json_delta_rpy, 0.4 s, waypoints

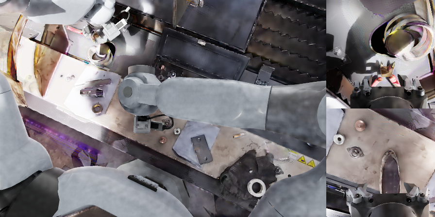R 338 121 70, 21 16 -96, -41 91 6, 85. L 542 458 33, 18 45 -88, -92 39 0, 60. Camera 144 -30 773, 27 12 -96, 40 -91 0

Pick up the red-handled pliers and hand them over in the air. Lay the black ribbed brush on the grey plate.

{"right": {"position": {"x": 9.7, "y": 20.7, "z": -45.2}, "rotation": {"roll": 0.0, "pitch": 0.2, "yaw": 2.6}, "grip": 0.95}, "left": {"position": {"x": 3.0, "y": 21.2, "z": -36.2}, "rotation": {"roll": 0.0, "pitch": 0.1, "yaw": -2.1}, "grip": 0.68}}
